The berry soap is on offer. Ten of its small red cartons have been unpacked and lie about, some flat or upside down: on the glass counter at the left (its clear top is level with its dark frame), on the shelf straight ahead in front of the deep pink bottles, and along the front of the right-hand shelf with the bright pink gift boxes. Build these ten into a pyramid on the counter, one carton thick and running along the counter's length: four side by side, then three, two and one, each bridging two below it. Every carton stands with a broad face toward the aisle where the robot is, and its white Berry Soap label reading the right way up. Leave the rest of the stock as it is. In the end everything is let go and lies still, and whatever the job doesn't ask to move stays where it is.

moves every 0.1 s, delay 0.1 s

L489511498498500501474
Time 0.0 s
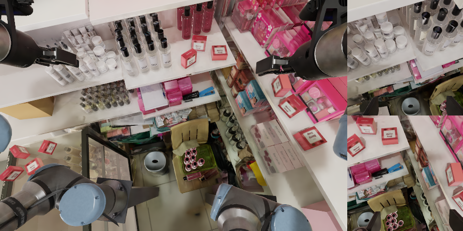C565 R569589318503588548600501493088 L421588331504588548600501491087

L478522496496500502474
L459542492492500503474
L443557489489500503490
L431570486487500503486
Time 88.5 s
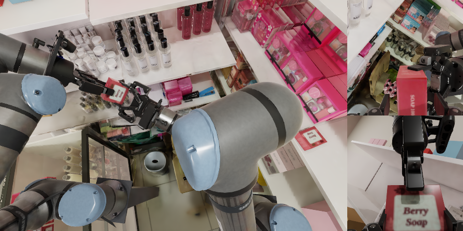C565 R448613324414474544550450570069 L447611323563577509559460430061

L506508501500500500460
L503504501500500500460
L501502500
L501501500500500500460
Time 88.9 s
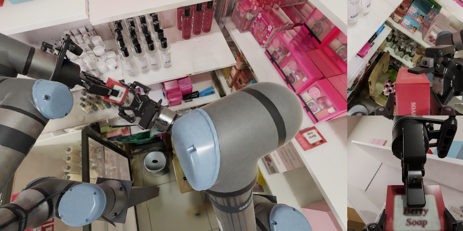C565 R448613324414474543550450570069 L449615324563577509559460430042

L501500500500500500465
L501500500500500500467
L500500500500500500467
R500500500500500500519 L500501500500500500467
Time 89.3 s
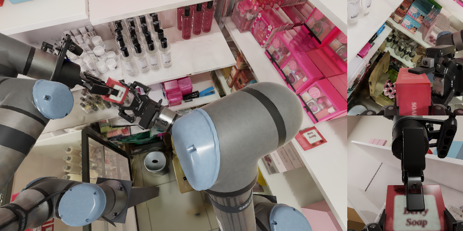C565 R448613324414474544550450570069 L449615324563577509559460430032

R501500500500500500519 L500501499
R514504493500500500519 L500501499
R526508487500500500519 L500501499
R547509487491506499519 L491492497
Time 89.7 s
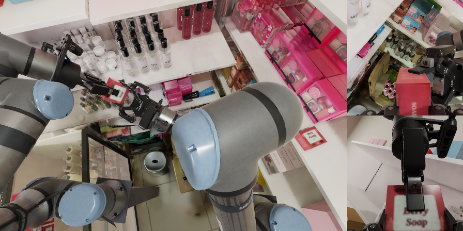C565 R448613324414474543550450570069 L449615324563577509559460430032

R563509489483512497507 L482483495
R576508496470520496500 L468485485498497501490
R586508502461528496500 L457490475496495501490
R593509507455534496500 L445507459494492503490
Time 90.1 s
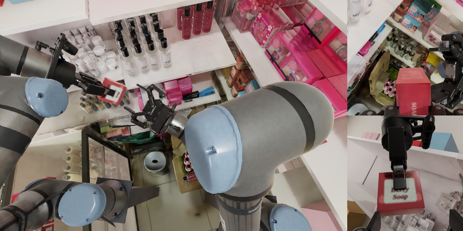C565 R462615322417482553556458572088 L446613322563577509560459431032

R598511508452538497500 L437522445492489504490
R602515507451540499500 L430534434491486505490
R605518505452542500500 L427543426490485506490
R609520501454543502500 L426548422490483507490
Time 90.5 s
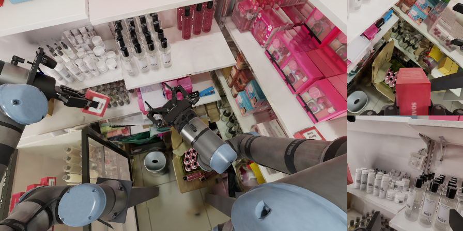C565 R481615324434506575573480566088 L433615313560579509565458437032

R611522497456544503500 L426550419490483508490
R614524490459544505500 L427552417489482509490
R616525484461545506500 L429553416489482510490
R617527478464544507500 L430554415489482510490
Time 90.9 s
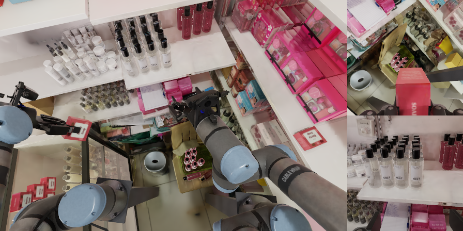C565 R511620325467540585594505534088 L413629292553584511577458453032

R617528473466544507500 L431554414489482510490
R617528469468544508500 L432553413489482511490
R616526467470544508500 L433553412489481511490
R614525463471544508500 L434552410489481512490
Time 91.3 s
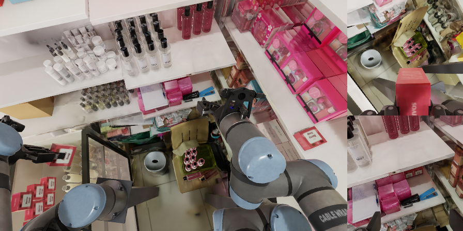C565 R536626321491561579599514500088 L398640274545589510586461467032

R613525460472545508500 L434552410489481512490
R610526457473544508500 L435551408489481513490
R608527454473544509500 L435551408489481513490
R607525451474543509500 L437550406489481514490
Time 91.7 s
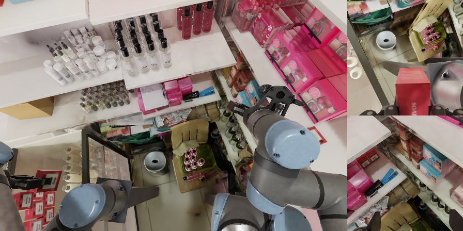C565 R567633312515580558589515456088 L379654250532594508594469487032

R606523449475542510500 L439550405490481513490
R605512449477541510500 L438549407491482514490
R604501448479540510500 L437549410492482514490
R595494453483536509500 L431547425493482515490
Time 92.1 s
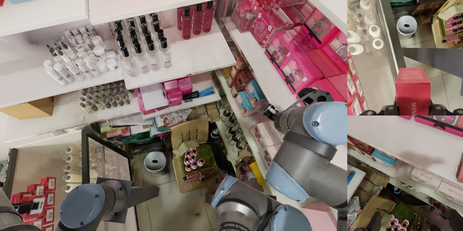C565 R590638303525590536569509428088 L366665231522597505598478502032

R586490457486532508500 L425545440494483515490
R568497467490524507500 L427543460495485514490
R553505476493518505500 L430541476497487514490
R534508485496511503500 L445538488498491511490
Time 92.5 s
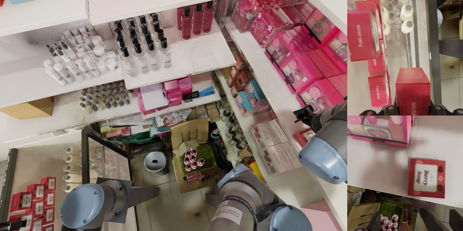C565 R614636291525596514543502410088 L347678213508600501598492519032

R520507491497506502500 L459535495499493508490
R511505495498503501500 L474526498499496505490
R505503497 L485517499499498503490
R503502499 L493510499
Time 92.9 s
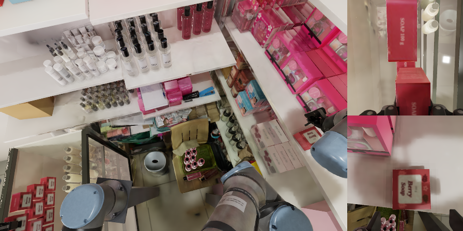C565 R621638289524596510536500407088 L336685211501600500597499525032

L497505500
L499502500
hold
hold
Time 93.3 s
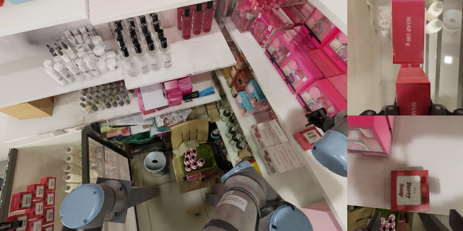C565 R621638288524597509536500407088 L335688211500600499597500525032

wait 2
R500512502 L498503502
R501524505 L496506504
R503536506 L496508506
R505544506 L495508506
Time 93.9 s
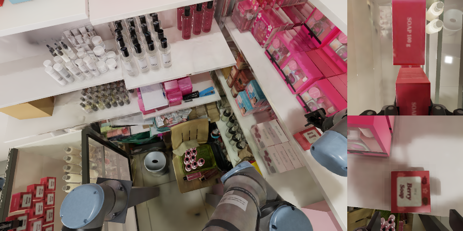C565 R622639289524597509536500407088 L334688211500600499597501525032

R506543505 L496508505
R507539504 L497508504
R506532503 L498507503
R505526502 L499506502
